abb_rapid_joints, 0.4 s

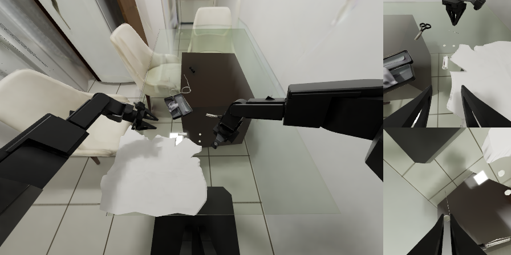R joints -63 26 102 -83 -8 61 27, 478 -126 50, -2 1 -100, 64 77 0, 9. L joints 36 -38 -38 63 -2 -79 19, 527 203 122, -3 -84 -54, -100 4 0, 44. Torso joints 20. Base. Camera 220 25 609, 51 0 -86, 1 -100 0
T_ROB_R: MoveAbsJ [-62.8,25.8,102.3,-82.7,-7.7,60.8,26.8], vmax, fine, tool0;
T_ROB_R: g_MoveTo 9.4;
T_ROB_L: MoveAbsJ [35.8,-37.6,-37.9,62.8,-2.1,-78.9,19.0], vmax, fine, tool0;
T_ROB_L: g_MoveTo 43.9;
Set_torso [20.0];
Set_base [0.0,0.0,0.0];

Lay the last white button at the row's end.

T_ROB_R: MoveAbsJ [-65.3,16.2,104.1,-73.1,-0.3,62.4,15.5], vmax, fine, tool0;
T_ROB_R: g_MoveTo 4.2;
T_ROB_L: g_MoveTo 44.4;
